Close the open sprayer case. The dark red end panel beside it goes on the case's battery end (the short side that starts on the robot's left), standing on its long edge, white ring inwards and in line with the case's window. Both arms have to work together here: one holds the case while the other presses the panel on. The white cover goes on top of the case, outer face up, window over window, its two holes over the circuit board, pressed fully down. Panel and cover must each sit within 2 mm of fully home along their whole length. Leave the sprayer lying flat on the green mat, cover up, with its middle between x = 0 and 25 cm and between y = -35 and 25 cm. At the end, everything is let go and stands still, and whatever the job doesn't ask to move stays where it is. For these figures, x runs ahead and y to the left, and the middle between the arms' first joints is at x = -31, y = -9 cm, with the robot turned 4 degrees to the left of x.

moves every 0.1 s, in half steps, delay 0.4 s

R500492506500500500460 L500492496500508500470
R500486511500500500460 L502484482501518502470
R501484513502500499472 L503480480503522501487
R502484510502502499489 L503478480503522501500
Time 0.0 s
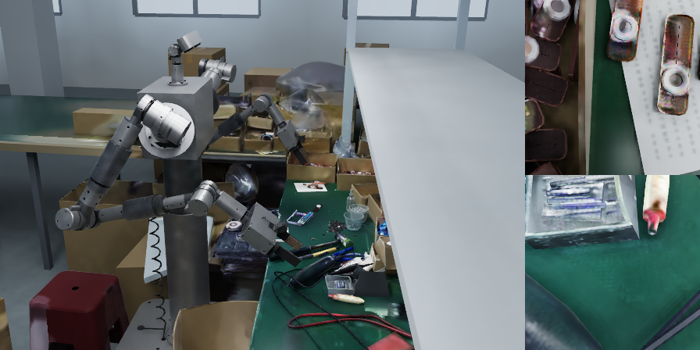C520 R521679585580560493489503401078e373658602 L541683801554584492485500401078e429674822

R503484512500502500495 L501478480501520502500
R501484513 L503478480500520500500
R501484513 L503478480502522499500
R501484513 L502480482503522501500
R500490506 L501488487501512502500
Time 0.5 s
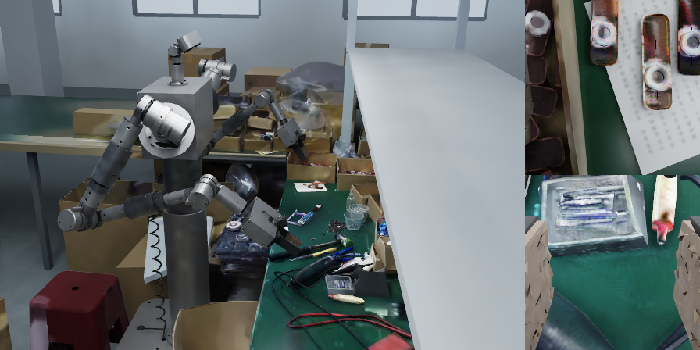C520 R521675588580559492489502401034e375659603 L541679798551585486471501404050e435674827

L502494493
L498498494
L498498494
L498500494
L500500494
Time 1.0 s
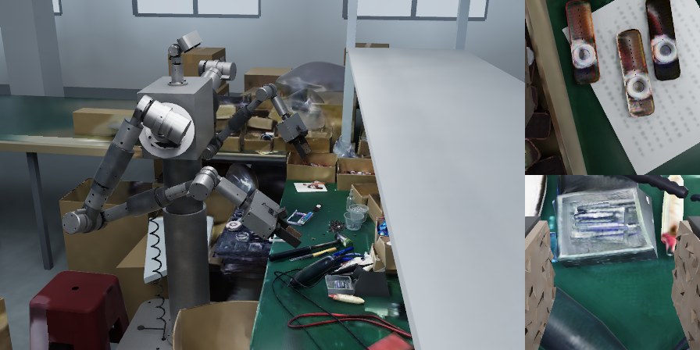C520 R521670590580559492488502401033e377661605 L542675796549585480458503409050e444674831

L499500496
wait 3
L504502488502508499500e505500502
L512508454502524499500e527500504
L521516412504544500500e559498507
L523522377507562502500e590494510
L521524356508576503500e615488509
L513524353510584503500e631478506
L508522362512588502500e639464504
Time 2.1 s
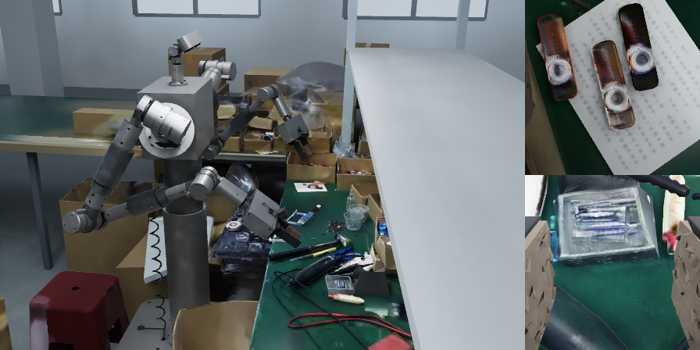C520 R521671590580559492488502401033e377661605 L543676788545585474446503416050e449674831

L504520378512588502500e642452500
L504514402512580502500e638440495
L506508427510572503500e628432493
L512500448509562505500e615428491
L518492465508550503500e599428489
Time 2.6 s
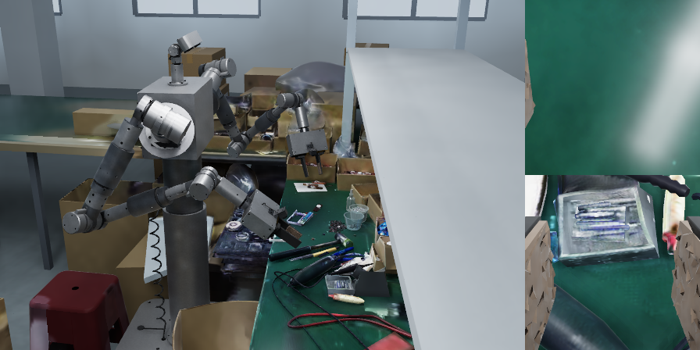C520 R521671590580559492488502401033e377661605 L546684752516590458403505475050e478668833

L520486475505540502500e577434489
L518486485503526503500e555450491
L512490493501514502500e531468496
L506494498e511488500
hold
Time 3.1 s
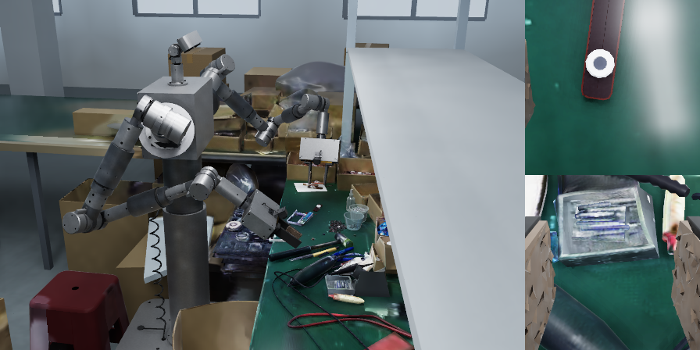C520 R521671590580559492488502401033e377661605 L548685736489593464406501533050e507652831

hold
hold
hold
L499510496504500499500e505496496
L494536490517502495500e518486485
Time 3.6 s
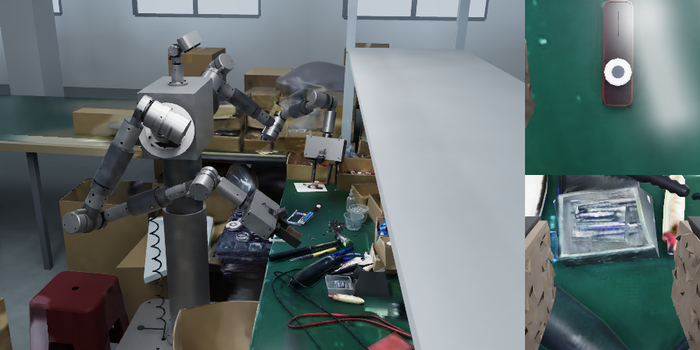C520 R521671590580559492488502401033e377661605 L550683735485593466409500542050e515645830

L492564486531502490500e532474472
L494578491537502484500e538466466
L501580502538502481500e536464465
L507566508531502481500e530468467
L507540508520500486500e520478479
L504514505509500494500e507490491
L502502499
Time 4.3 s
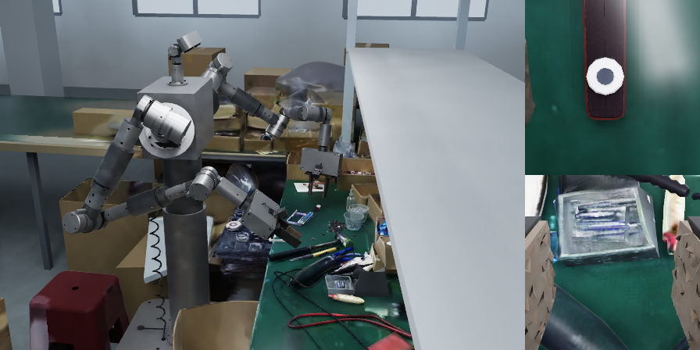C520 R521671590580559492488502401033e377661605 L548697733492599487410498543050e520641825

hold
hold
hold
hold
L503508501500500500486
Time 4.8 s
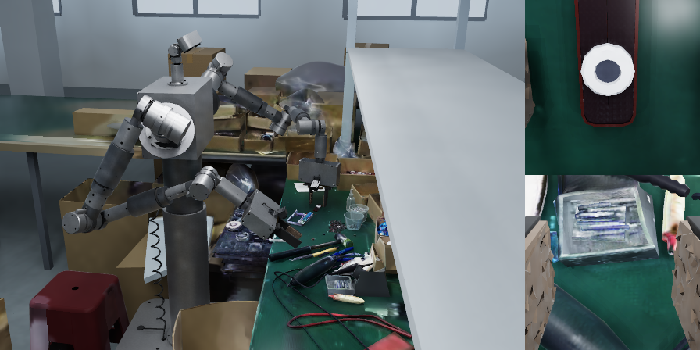C520 R521671590580559492488502401033e377661605 L549705734499600500410499543050e524637821

L506516500500500500486
L504516499500500500486
L500514500500500500490
L500514500
L500514500
L500506500500500500482
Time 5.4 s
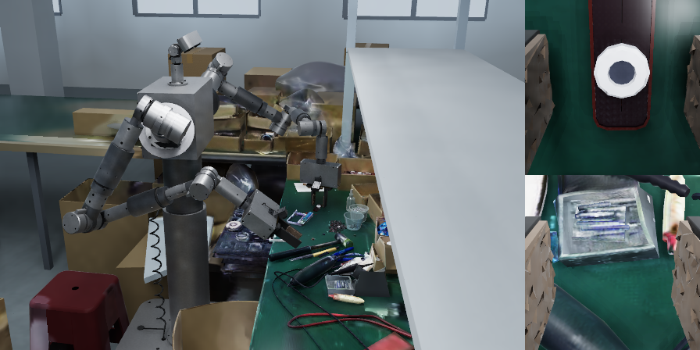C520 R521671590580559492488502401033e377661605 L550706734499600500410499543035e524637821

L498502501500500500482
L498500501500500500492
L498502501500500500495
L500502500500500500495
L501502502500500500495
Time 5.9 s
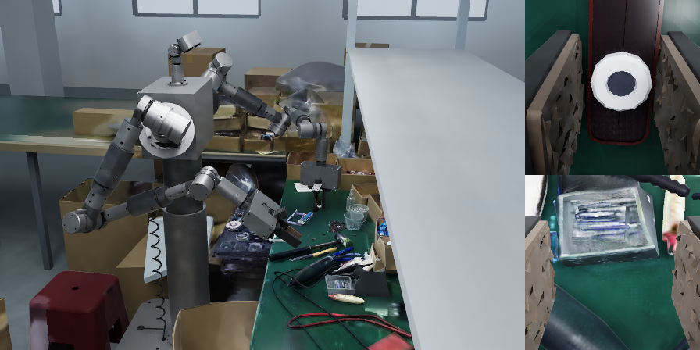C520 R521671590580559492488502401033e377661605 L550708734500600499410500543018e523638821

L499502503500500500505
L498500501
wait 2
L500494500
L500486500
L494482496493498503500
L490480491487496505500
L487482490483496507500
L485482489483496507500
L486482491484496508500
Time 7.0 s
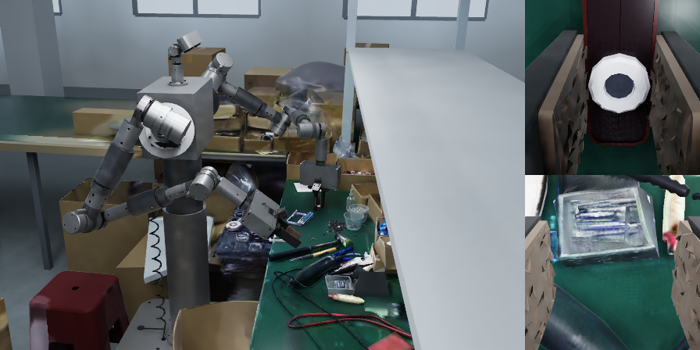C520 R521671590580559492488502401033e377661605 L550707734500600499410500543017e523638821

L487482490484498508500
L487482490483498507500
L485482489483496507500
L485482489485496506500
L487482488485496506500
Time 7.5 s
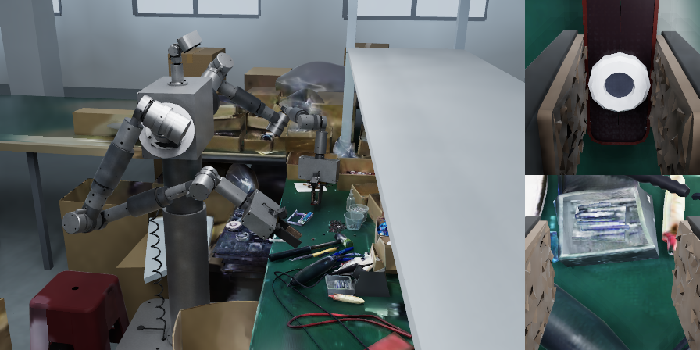C520 R521671590580559492488502401033e377661605 L546702731494599484408500540017e520639827

L487480490483496507500
L486480491484498508500
L486482491484498508500
L487482488483496507500
L487482488483496507500
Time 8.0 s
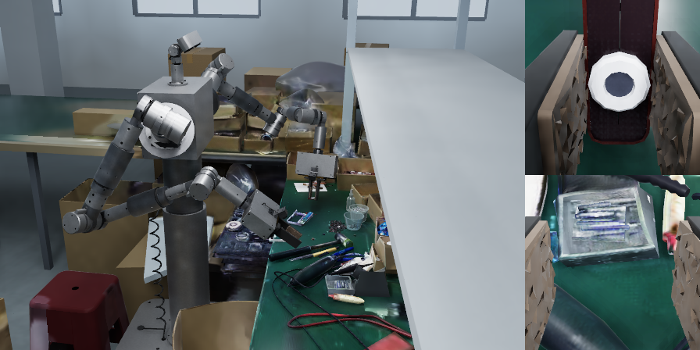C520 R521671590580559492488502401033e377661605 L543697728489595470407501537017e516642833

L485482489483498507500
L491490495491498504500
hold
hold
hold
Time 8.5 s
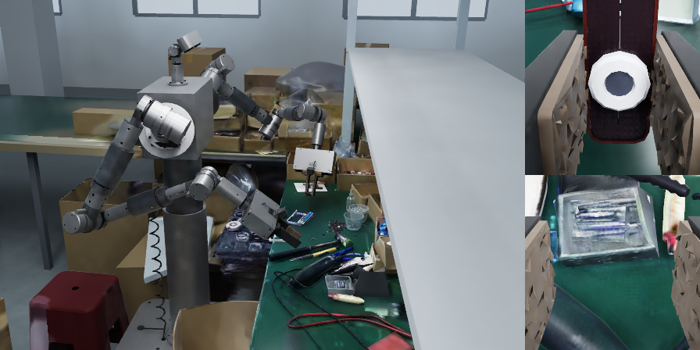C520 R521671590580559492488502401033e377661605 L539691724483587454406501535017e511645837

R507504512506498500500e507506497
R525514546521496498500e523516493
R547526593538494498500e543530490
R566530642552488501500e568542486
R573528682562484506500e587548487
R570522716568480510500e601548488
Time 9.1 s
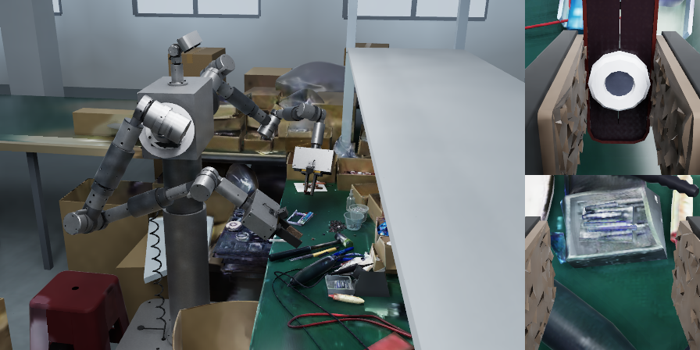C520 R523671593580559495489507401033e379662605 L539691724483587453406500535017e510645838

R556514742569474516500e611544488
R537506752563472525500e624540492
R515500747555470530500e630530496
R496498729545470534500e627520500
R480502701535472536500e619512503
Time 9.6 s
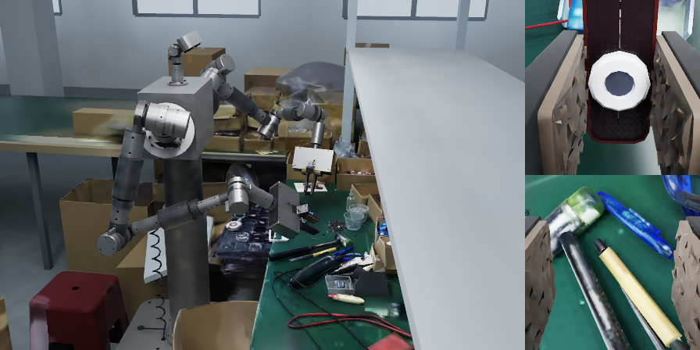C520 R539679637575556537498557418033e399672602 L539691724483587453406500535017e510645838

R472506670524476534500e607504505
R470508632514480529500e591498507
R476506591508486520500e569496507
R486504551503492512500e540496504
R495500519e518498502
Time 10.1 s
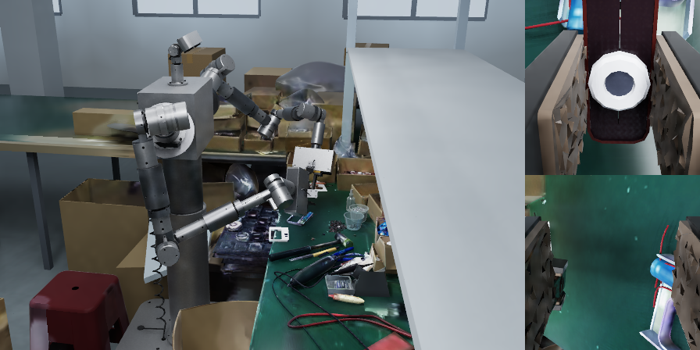C520 R539681695544549575490586449033e429679602 L539691724483587453406500535017e510645838

hold
hold
hold
hold
R503504507
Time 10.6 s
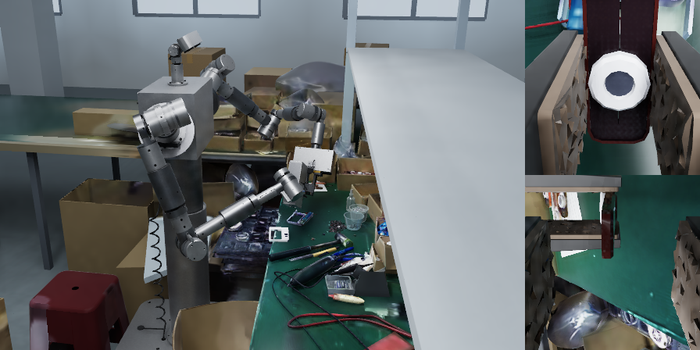C520 R534682713530550581483586452033e442678603 L539691724483587453406500535017e510645838

R506506515
R506506510
R504504509
R504506511
R505506513
R503504507
R502502506
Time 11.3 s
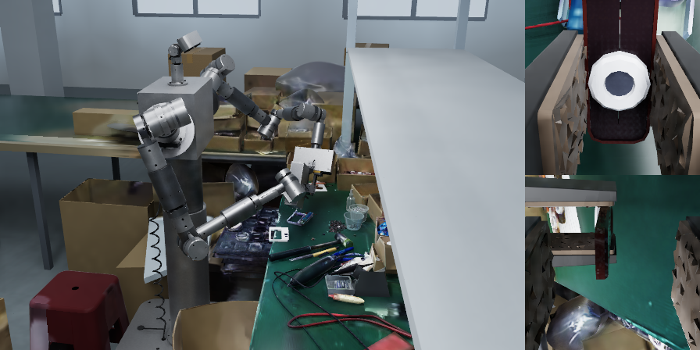C520 R536684714531551581482586452033e443678604 L539691724483587453406500535017e510645838

R503504507
R504504509
R504504509
R502502506
R501502504500500500481
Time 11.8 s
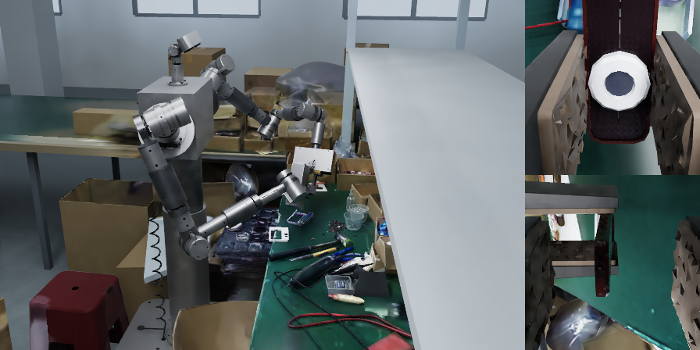C520 R537685716531551581482586452033e444678605 L539691724483587453406500535017e510645838

R502504506500500500481
R502504506500500500493
R502502506
R502502506
R501502504
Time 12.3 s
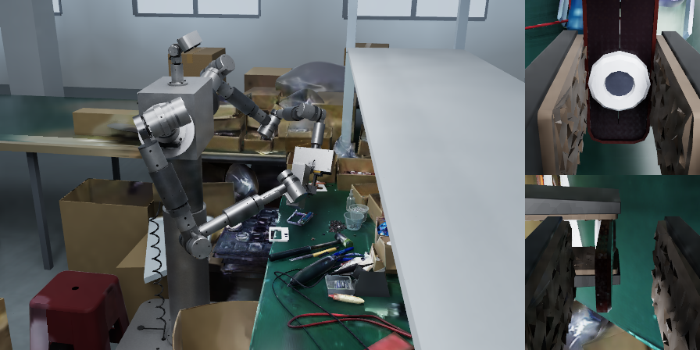C520 R537686718531551581482586452019e445678606 L539691724483587453406500535017e510645838

R501502502
R501500502500500500490
R501500502500500500490
hold
hold
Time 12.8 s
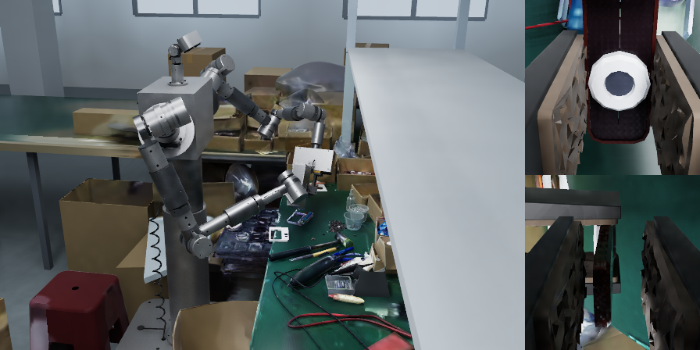C520 R538687719531551581482586452015e445678607 L539691724483587453406500535017e510645838

hold
hold
L500500500500500500515
L500500500500500500515
L500500500500500500506
hold
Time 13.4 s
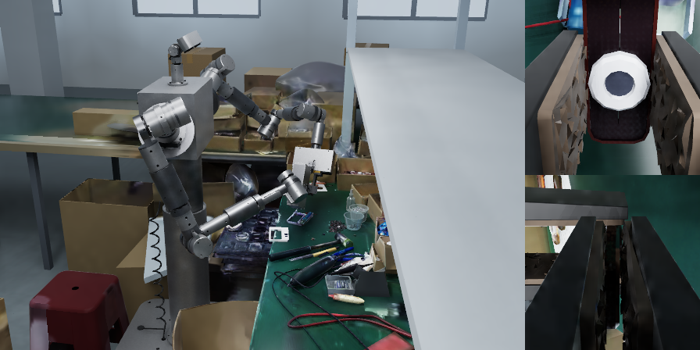C520 R538687719531550581483586453004e445678607 L539691724483587453406500534017e510645838

R500500500497494488500 L501498502
R500500500494486479500 L501498504
R499500498491486478500 L501498504
R502500499491486478500 L501496504
R500500500491486476500 L501496504
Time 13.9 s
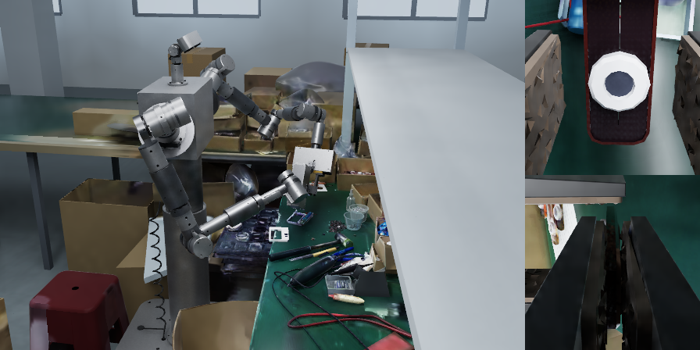C520 R538687720531550581484586452003e445678607 L539691724483587453406501534031e510645838

R500498500491486476500 L501496504
R500502500491484478500 L501498504
R502500499494490485500
R502500499484474459500
R498500501473454427500
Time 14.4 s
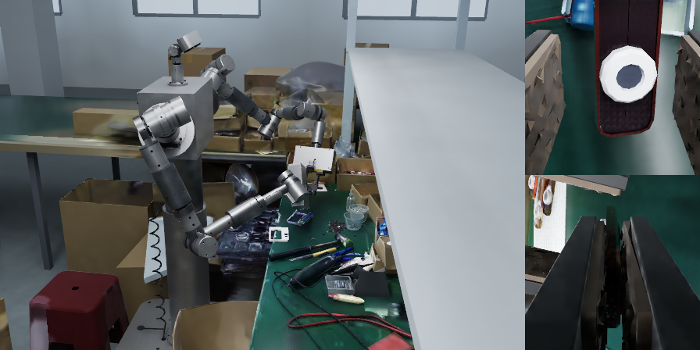C520 R538687720531550581512582444003e450677601 L539690725483587453406500534031e510645839

R501500497469448415500
R501500497469448415500
R501500497469448415500
R501500497467448416500
R504500499482472453500
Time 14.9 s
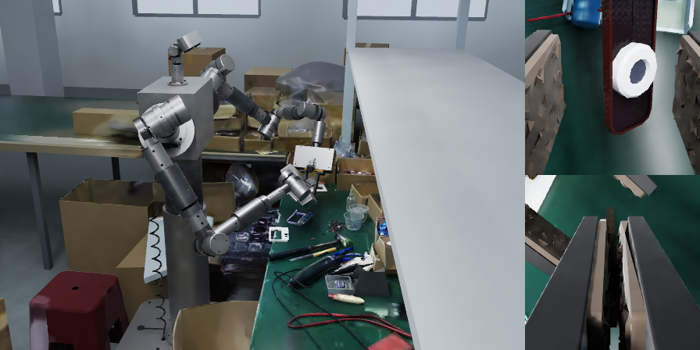C520 R538687720530550581557559442002e457674593 L539690726483587453406500534031e510645839

R504498499496494489500
hold
hold
hold
hold
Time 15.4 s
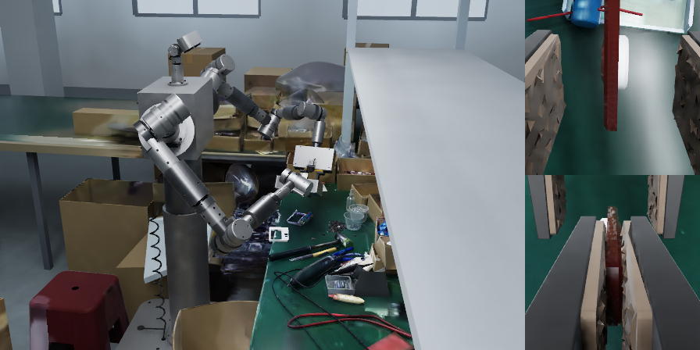C520 R538686720531550581594499465003e471666580 L539690726483587453406500534031e510645839

L500500500500500500483
L499502498500502500483
L501504497500502500493
L501504497
L501504497
L501502497500500500490
L499500498500500500490
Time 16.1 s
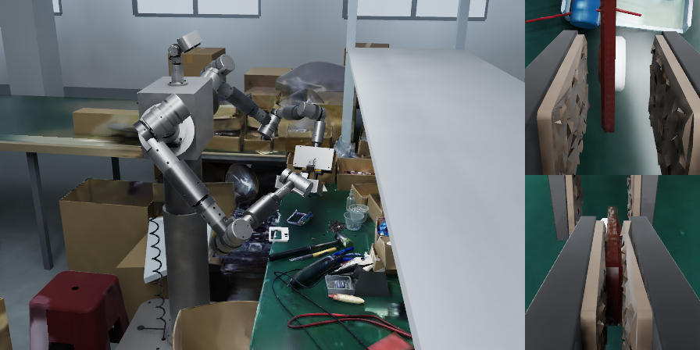C520 R538686720531550581594499465003e471666580 L539690726483587453406501535017e510645839

hold
hold
hold
hold
hold
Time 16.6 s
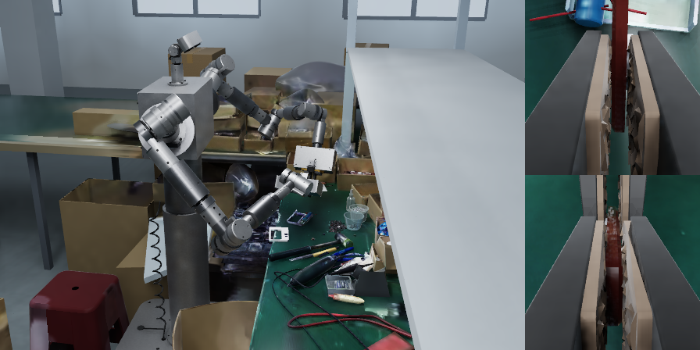C520 R538686720531550581594499465003e471666580 L540690725483587453406501535004e510645839

hold
R500500500500500500540
R500500500500500500540
R498494494500500500540
R496486489500500500536
R496482489500500500523
R495482487500500500505
R495482487
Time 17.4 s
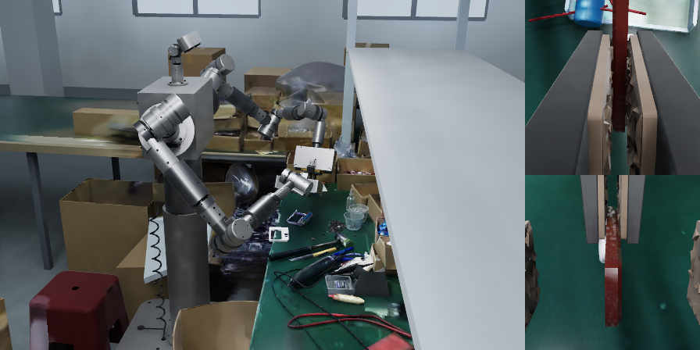C520 R538686720530550581594499465049e471666580 L540690725483587453406501535003e510645839

R497482486
R499490492
hold
hold
hold
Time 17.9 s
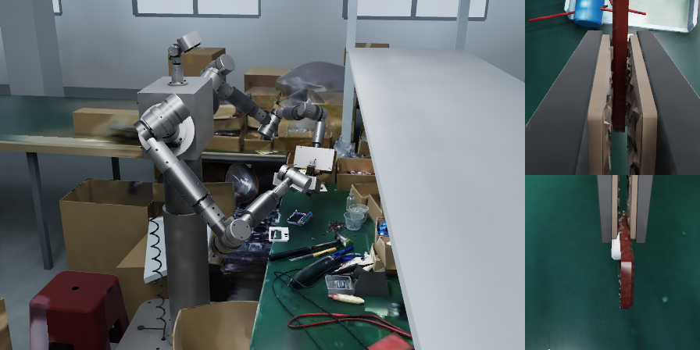C520 R536682717530551581594499466078e471665577 L540690725483587453406501535003e510645839

R484504453493500503500e492490464
R449514363474496510500e478468401
R437518344468496512500e474458390
R467510416483500507500e484476442
R494504479
hold
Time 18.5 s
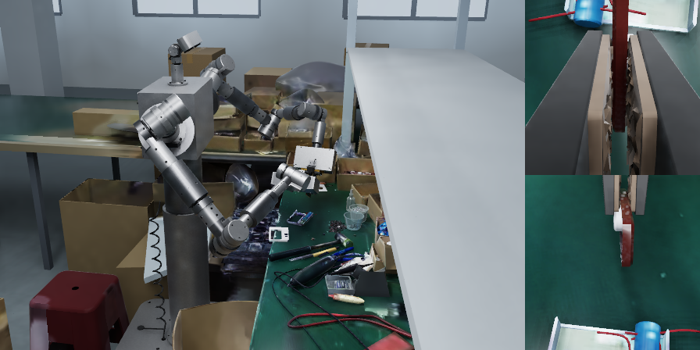C520 R532682708528555578594499467078e470664573 L540690725483587453406501535003e510645839

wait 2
R504520511504504499500e485514510
R510568537509516496500e448542531
R502602553513522495500e417560552
R490584545511518496500e425548544
R491536521504508499500e466522522
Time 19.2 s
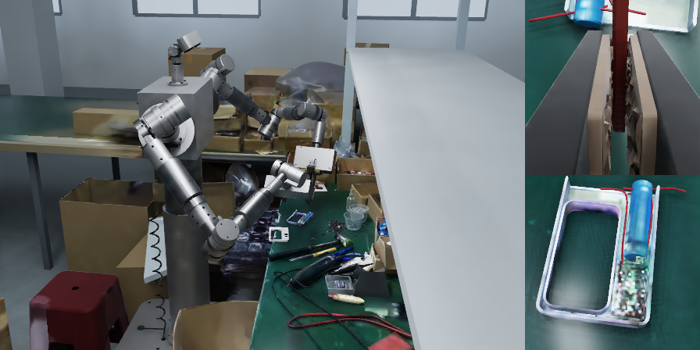C520 R527684693526564572594500466078e465660561 L540690725483587453406501535003e510645839

R494508507
hold
hold
hold
R504504499 L497502499505486502500
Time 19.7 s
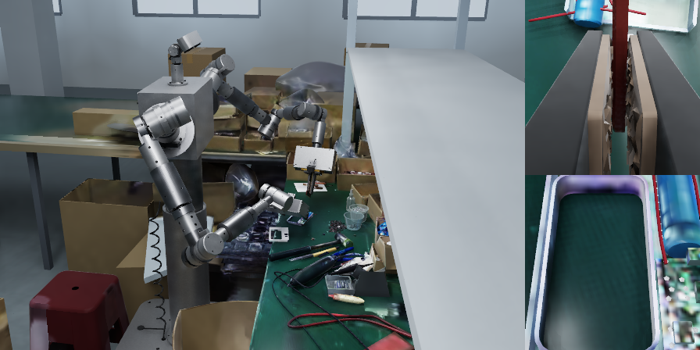C520 R527701702537558573589500455078e452669569 L540690725483587453406501535003e510645839

R506508500 L495504498510472505500
R506512500 L492506497512466504500
R502516499 L492508497512466504500
R500516500 L492508497513468506500
R498516501 L492508497513468506500
R500510500500500500478 L494508496512466504500
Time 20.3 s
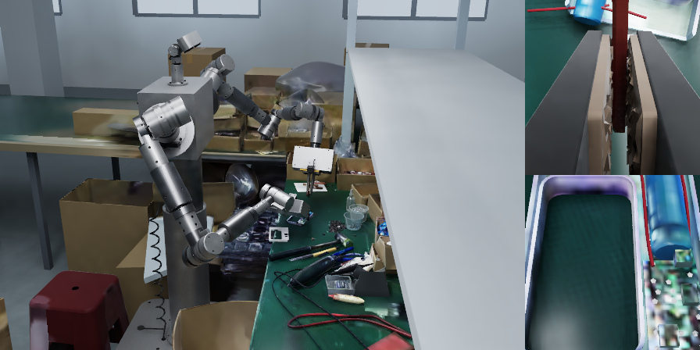C520 R528701701537558573589500455078e453669569 L539690725487588455402497521003e510645838

R500504500500500500478 L494508496512466504500
R500500500500500500491 L493510498513468506500
R500500500500500500491 L495510498513468506500
R500500500500500500491 L497510497512466504500
L495510498512466504500
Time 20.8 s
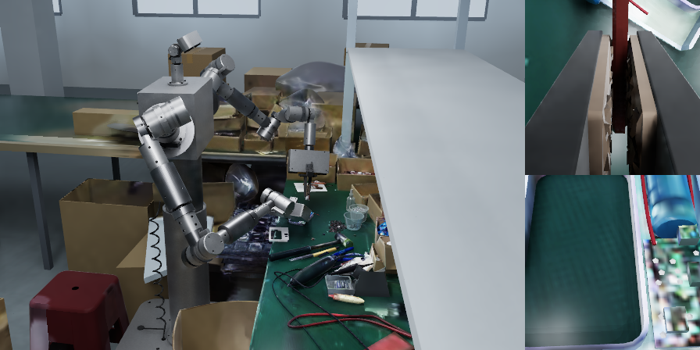C520 R529704701537558573589499455066e452669569 L537693724496593464401491488003e510647834

L495510498513468506500
L497508497513468506500
L499504498507482502500
L497504499507484502500
L498508501510476503500
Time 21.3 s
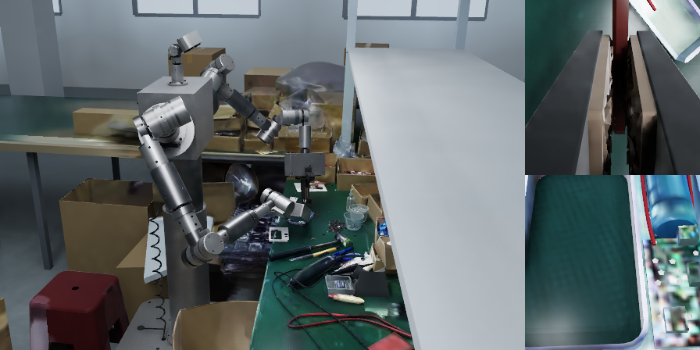C520 R529704701537558573589499455066e452669569 L535696724501597474411489457003e511650827

L499506498508480503500
L499506498508482503500
L497506499508482503500
L499504498507482502500
L500504500505484502500
